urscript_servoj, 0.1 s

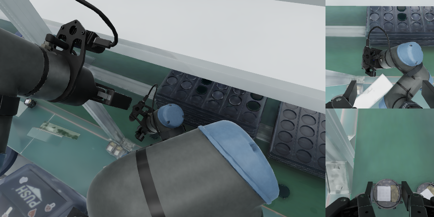R joints -43 -128 -113 1 115 -37, 464 243 44, 0 61 -79, 100 -1 0, 42. L joints -77 -55 -113 -76 85 11, 373 147 456, 45 1 -89, 2 -100 0, 88. Camera 207 -141 833, 41 36 -84, 47 -87 -15
servoj([-0.7499, -2.2426, -1.9782, 0.0212, 2.0006, -0.6404]) # right
rq_move(132) # right
servoj([-1.3398, -0.9678, -1.9653, -1.3250, 1.4764, 0.1839]) # left
rq_move(0) # left

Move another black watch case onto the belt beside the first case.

servoj([-0.7782, -2.1287, -2.1192, 0.0352, 1.8628, -0.4923]) # right
rq_move(248) # right
